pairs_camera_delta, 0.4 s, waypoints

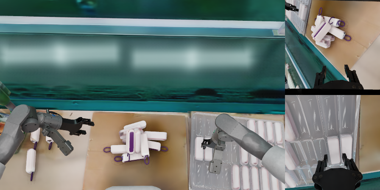R 302 236 1149, -1 45 89, -98 -16 7, 44. L -234 141 1098, 66 23 71, -65 65 39, 54. Camera 1197, 1 -45 -89

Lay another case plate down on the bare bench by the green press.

R: position x=-83 y=-53 z=-15 rotation rx=+0.4 ry=+7.4 rz=+15.3 grip=+1 | L: position x=+0 y=+0 z=+0 grip=+1
